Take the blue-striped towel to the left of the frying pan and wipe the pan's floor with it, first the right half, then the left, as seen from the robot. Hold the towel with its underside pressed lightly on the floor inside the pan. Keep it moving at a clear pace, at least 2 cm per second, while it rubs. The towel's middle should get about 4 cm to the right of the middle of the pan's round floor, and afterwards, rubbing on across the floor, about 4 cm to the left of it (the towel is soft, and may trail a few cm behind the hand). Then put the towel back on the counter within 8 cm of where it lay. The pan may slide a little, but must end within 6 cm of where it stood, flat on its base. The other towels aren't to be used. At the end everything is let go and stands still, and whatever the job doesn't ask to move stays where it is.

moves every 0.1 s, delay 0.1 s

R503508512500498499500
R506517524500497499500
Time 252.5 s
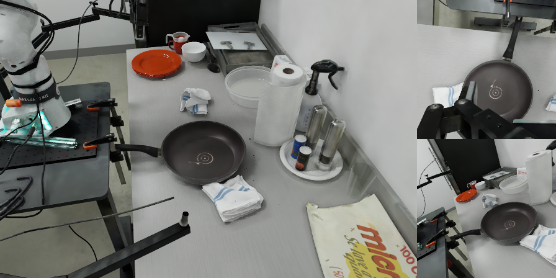C542 R452594454482598496470498595088e345514462

R507516525501497499500
R509521532501497498500
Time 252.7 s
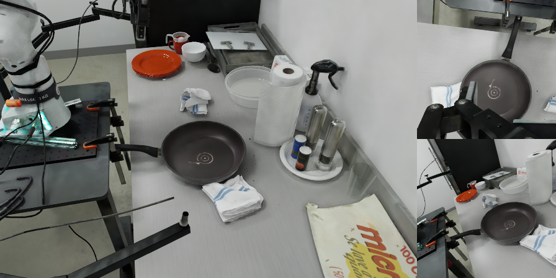C542 R453596457482598496467498595088e346514462

R511523535501497497500
R512526540501497497500
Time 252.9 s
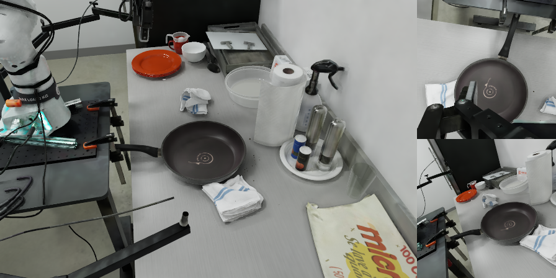C542 R454599462483598496465498594088e347514462

R509519531501498498500
R509520532501498498500
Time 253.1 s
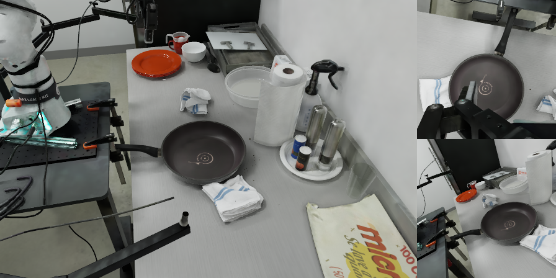C542 R455603467483598495462498593088e348513462

R510521534502498497500
R511524539502498497500
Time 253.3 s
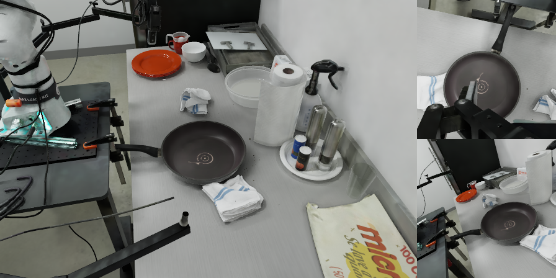C542 R456605471484599495461498592088e349513462

R509520533502499497500
R509521534501498497500
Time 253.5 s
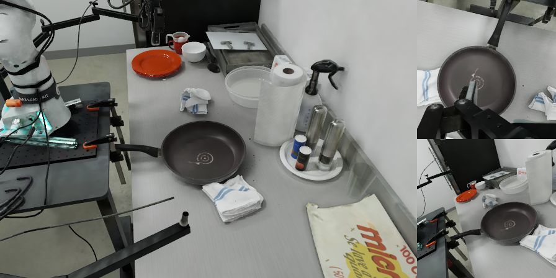C542 R457609476485599495459498591088e351513463

R510522536501498497500
R511525540502497497500
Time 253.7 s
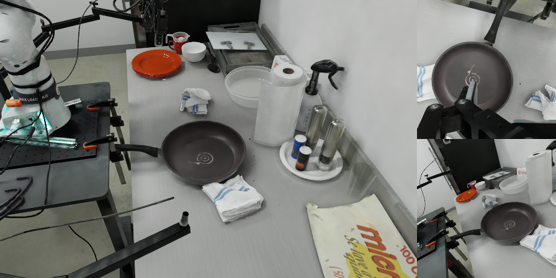C542 R458612480487599495457498590088e353512463

R509520533
R509522534502498498500
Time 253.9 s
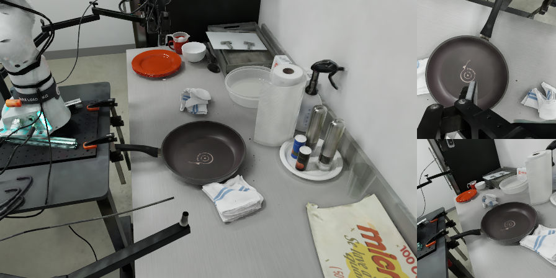C542 R459615486488599495454498589088e355512464

R510523536502498498500
R511525540502498498500
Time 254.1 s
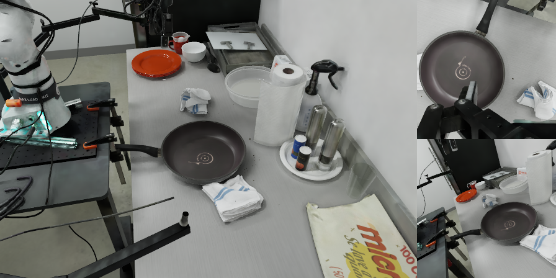C542 R461618490488599496452498588088e358512465

R509520533
R510522534501498498500
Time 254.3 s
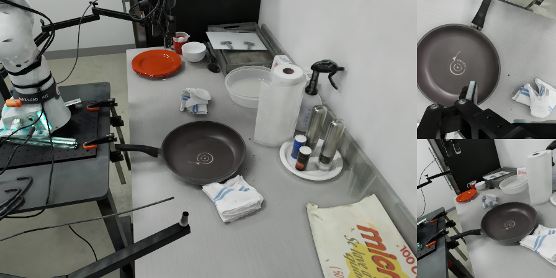C542 R462622495489599496451498587088e361512466

R511523536501498497500
R512525541502497497500
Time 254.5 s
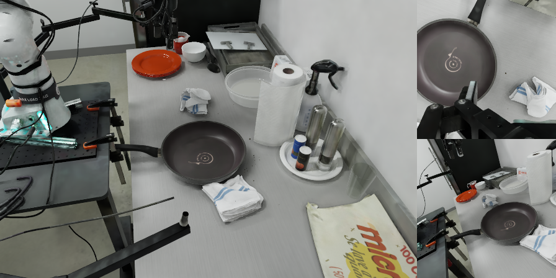C542 R463625499490599496449499586088e364512468

R509520534
R510521535502498499500
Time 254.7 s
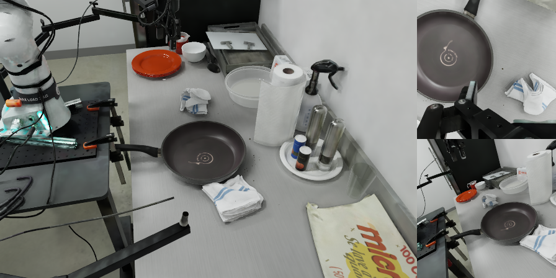C542 R464629505491600496446499584088e367512469

R512521537502498498500
R514523542502498498500
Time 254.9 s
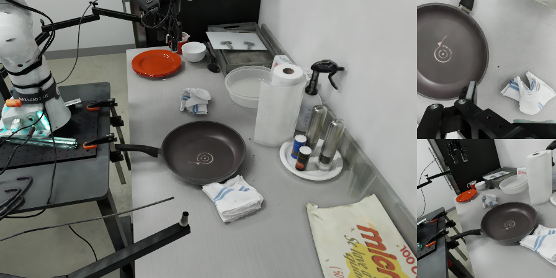C542 R464632508492600496445499583088e370512471

R512518535
R513520536501499499500
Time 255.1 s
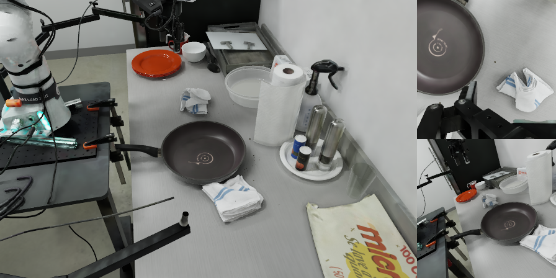C542 R465635514493600496443499582088e374512473

R514521538502498498500
R515524543502497498500
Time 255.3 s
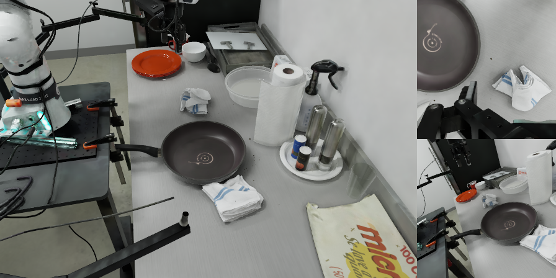C542 R467638518494600497441499581088e377513475

R513519536
R513521536501498498500
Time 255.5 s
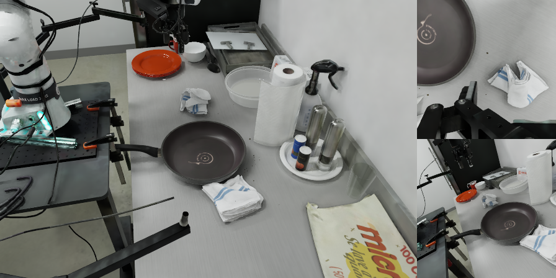C542 R467642523494600497439499579088e381514477

R515523537501498498500
R515526541501497497500
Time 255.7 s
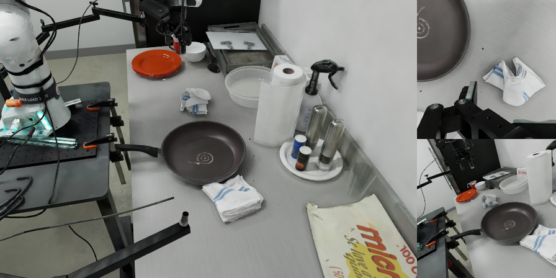C542 R469645528495600498438499578088e385515479

R513521533501498498500
R514524532501498498500
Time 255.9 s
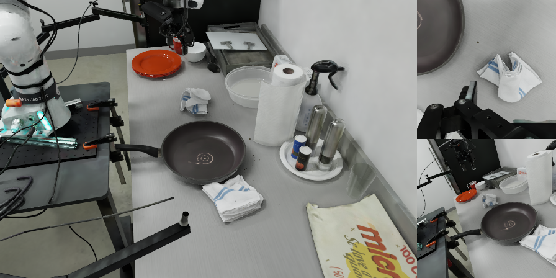C542 R469649533496600499436498577088e388516482

R515527532500497497500
R516531535500496497500
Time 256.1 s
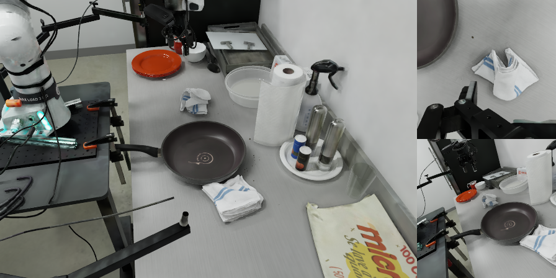C542 R470652537496600499435498576088e392518484

R514526529500497497500
R513530528500498498500
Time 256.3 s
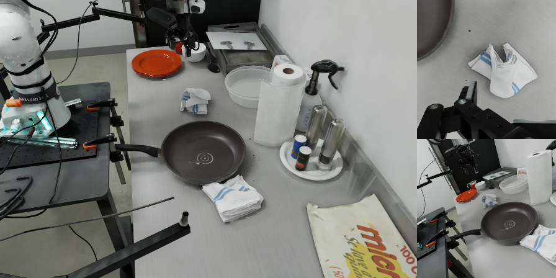C542 R471657542497600499433498574088e396520486

R514532526500498497500
R514534526500498497500
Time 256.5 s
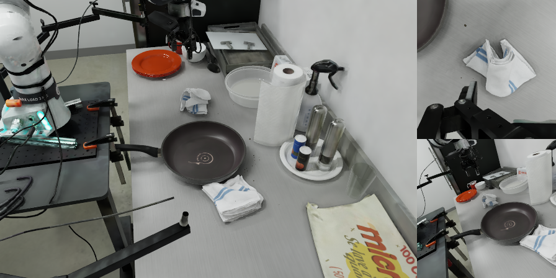C542 R472661544498600500432499573088e399523489

R512527522500498497500
R510526518
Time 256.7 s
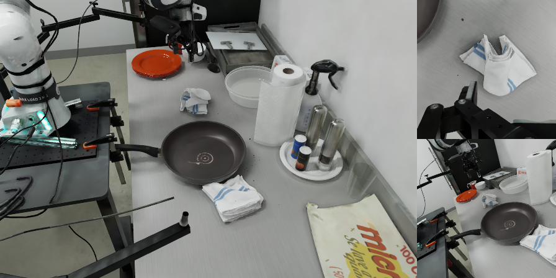C542 R473666548498600500431499572088e403525491

R510522513
R509520511
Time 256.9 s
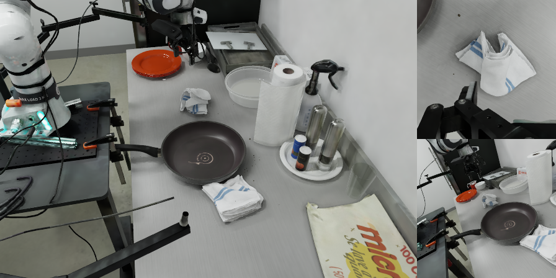C542 R473669549498600500430499572088e405527493

R509517509
R508515508
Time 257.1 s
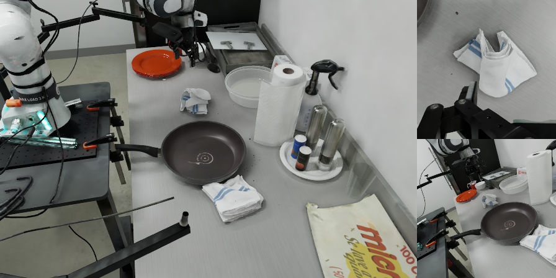C542 R474672550498600500430499572088e407529494

R508509507
R507508505
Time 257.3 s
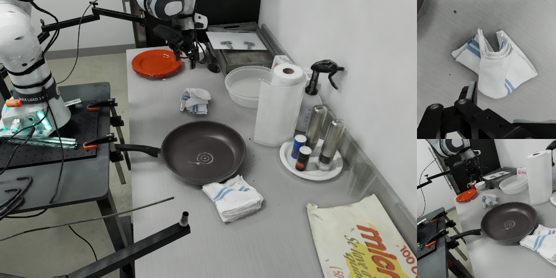C542 R474674551498600500430499572088e408530495

R507507504
R507508504
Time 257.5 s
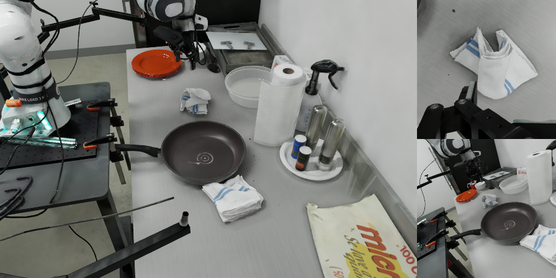C542 R474675551498600500430499572088e409531496

R507509503
R507509503
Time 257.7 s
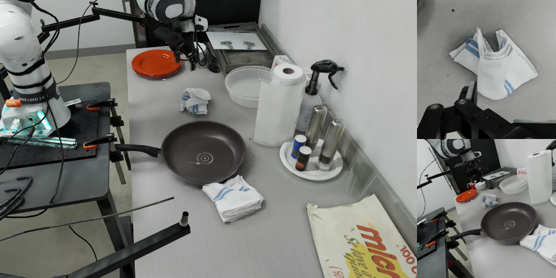C542 R474676551498600500430499572088e410531496

R507506503
R507504503
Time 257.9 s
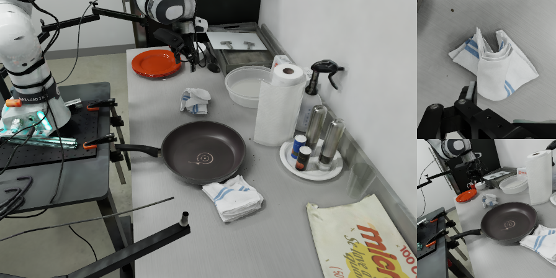C542 R474678551498600500430498572088e410532496

R507501503
R507500502
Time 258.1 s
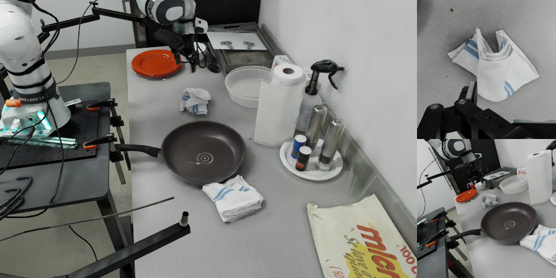C542 R474678552498600500430498572088e411532497

R507500502
R507500502
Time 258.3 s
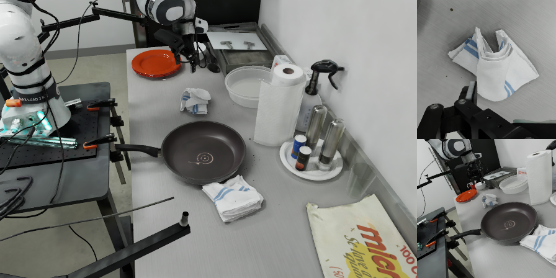C542 R474678552499600500430499572088e411532497

R505500502
R503501501
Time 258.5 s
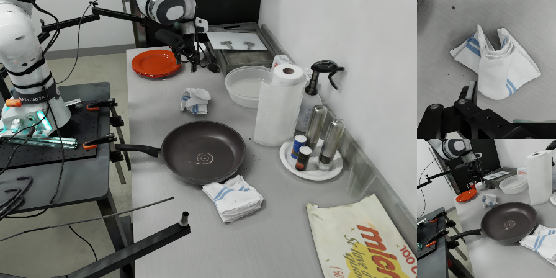C542 R475678552500600500431500572088e411533497

R502501501
hold
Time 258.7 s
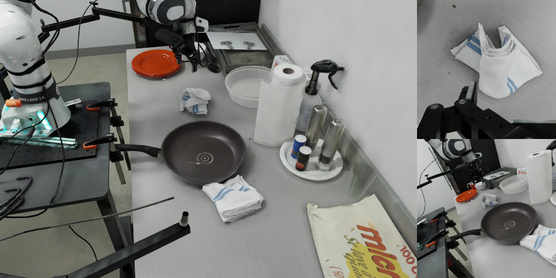C542 R475678552500600500431500572088e411533497

hold
hold
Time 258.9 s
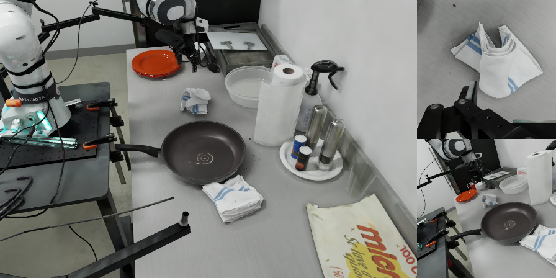C542 R476678552500600500431501572088e411533497

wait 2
R502512497
R504525495500501501500
R505539494
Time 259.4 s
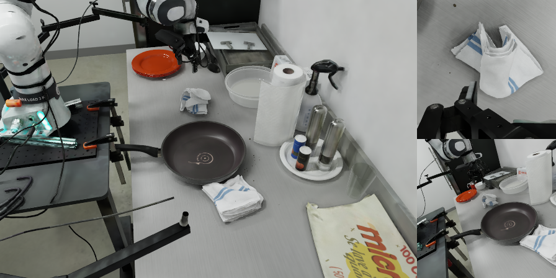C542 R476680552500600500431501572088e412534498

R506548494500502501500
R506552496
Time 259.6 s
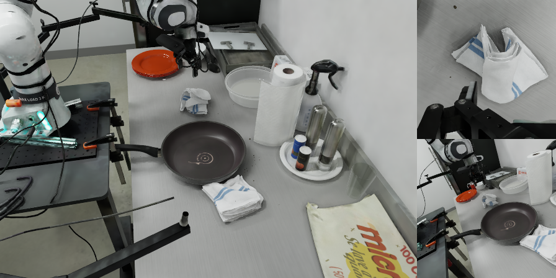C542 R476686550500600499432500573088e415537499

R505551499
R504537501
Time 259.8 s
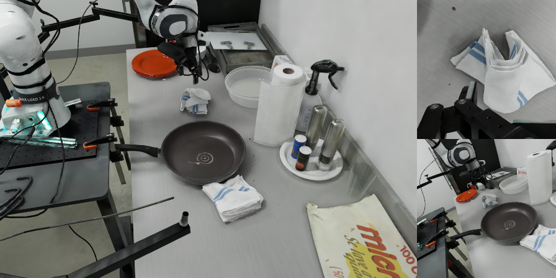C542 R477694549499600499432500573088e418542501

R504532503
R504526503
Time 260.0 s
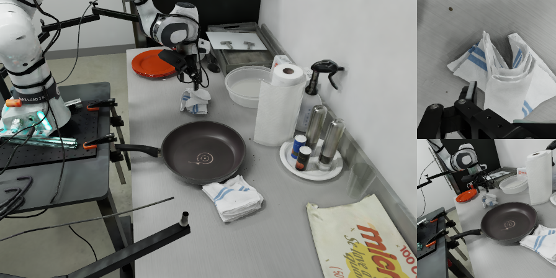C542 R477700549499600499432500573088e421546503

R503524503
R503521502
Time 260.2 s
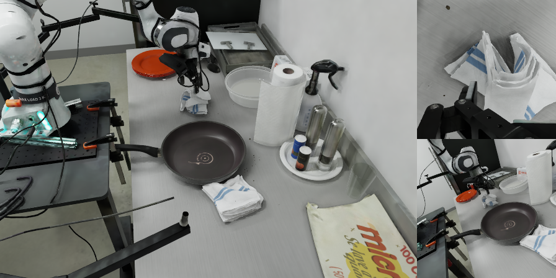C542 R477703549499600499432500573088e422549504

R502519501
R502516501
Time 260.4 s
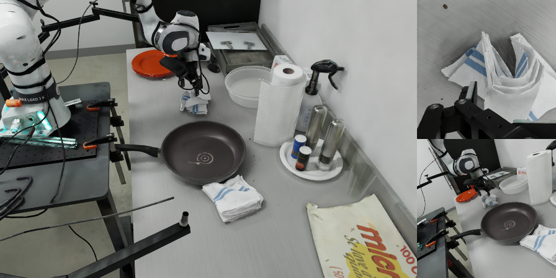C542 R477706550499600499432500573088e424551505

R502513501
R502511501
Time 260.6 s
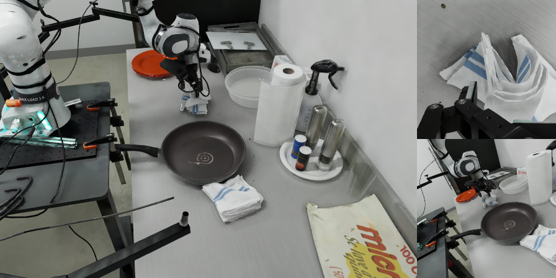C542 R477709549499600499432500573088e424553506

R502510501
R502510501
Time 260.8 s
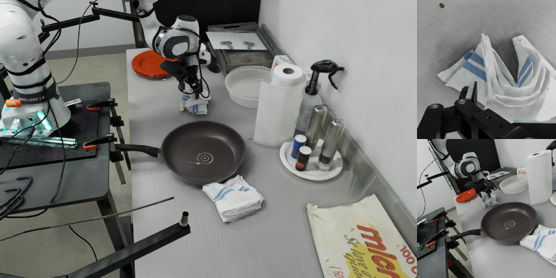C542 R477710550499600499432500573088e425554506

R502509501
R502506501
